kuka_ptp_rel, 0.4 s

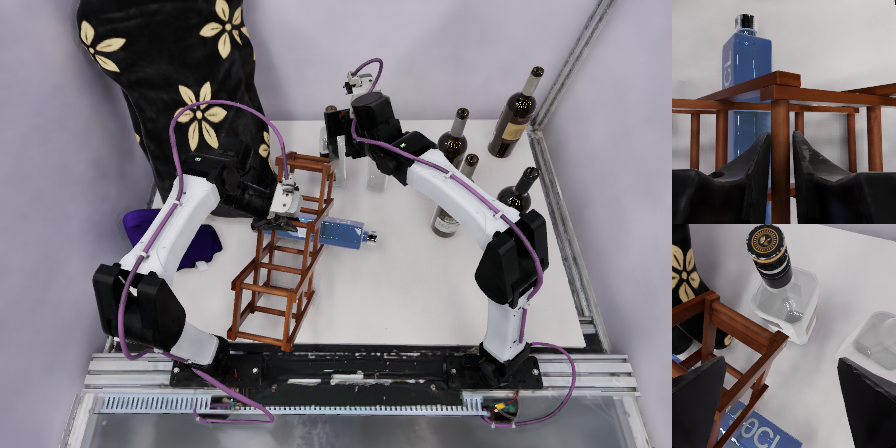R joints 36 110 105 -25 12 15, 455 10 267, 79 36 -49, 34 -93 -13, 84. L joints -14 87 79 -70 53 87, 263 123 224, -6 -80 -59, -97 20 -17, 12. Camera -160 12 968, 49 3 -87, 1 -100 -3

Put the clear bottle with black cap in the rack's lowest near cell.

R: PTP_REL {A1 -0.31, A2 3.20, A3 4.34, A4 -1.45, A5 -0.40, A6 -5.16}
L: GRIP(0.0)
